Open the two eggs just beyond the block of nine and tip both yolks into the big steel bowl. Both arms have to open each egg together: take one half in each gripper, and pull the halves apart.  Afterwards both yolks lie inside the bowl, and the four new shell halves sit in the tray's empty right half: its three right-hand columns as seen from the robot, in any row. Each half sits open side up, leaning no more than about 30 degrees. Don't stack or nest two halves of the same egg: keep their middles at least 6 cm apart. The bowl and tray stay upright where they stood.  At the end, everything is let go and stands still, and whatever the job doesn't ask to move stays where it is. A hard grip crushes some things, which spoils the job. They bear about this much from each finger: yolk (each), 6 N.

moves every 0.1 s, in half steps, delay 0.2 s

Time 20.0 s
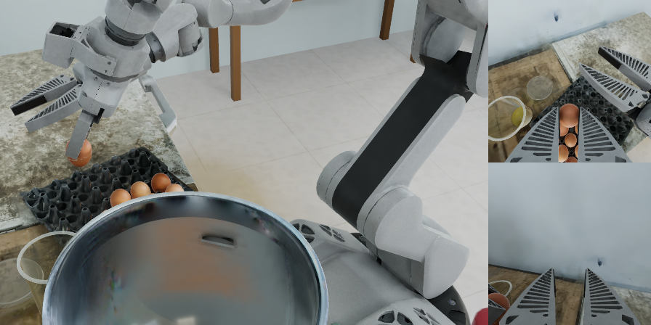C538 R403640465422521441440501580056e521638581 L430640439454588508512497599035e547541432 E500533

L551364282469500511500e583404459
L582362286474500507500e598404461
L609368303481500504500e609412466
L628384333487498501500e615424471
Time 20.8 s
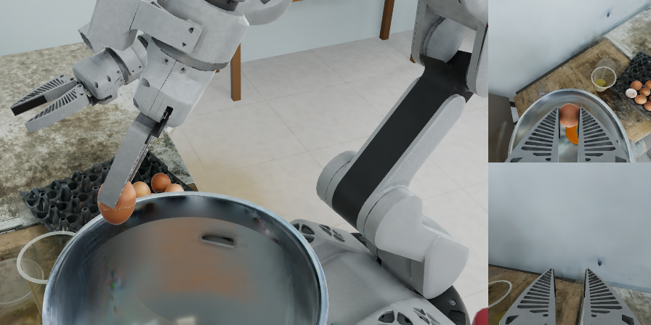C538 R403640465422521441440501580056e521638581 L469605374453588488514521597035e578516421 E500533

L520482492e518494498
L503494499
hold
hold
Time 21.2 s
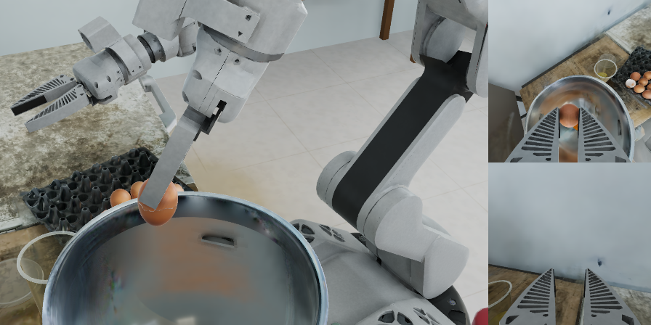C538 R403640465422521441440501580056e521638579 L476601370453587488514520597035e586513420 E500533

hold
R520492458497490501500e498500484
R582466348492468502500e494500441
R668422228487444508500e488494389
R616430313490462508500e488492420
R657398302490454512500e487482407
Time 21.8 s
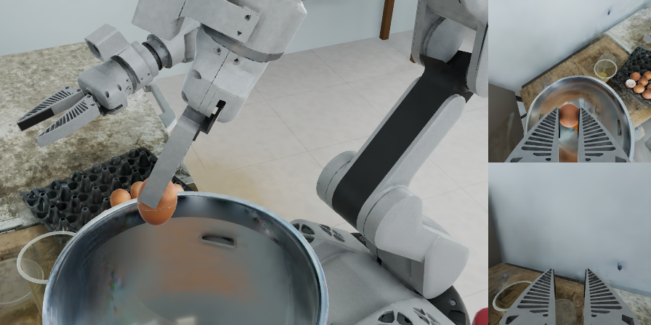C538 R424633432439517423422503562056e520637568 L475601370453587489514520597035e586513420 E500533

R762370242490430522500e488468377
R685398329493452514500e492474413
R650410385495466516500e493472431
R649440402499468516500e495476442
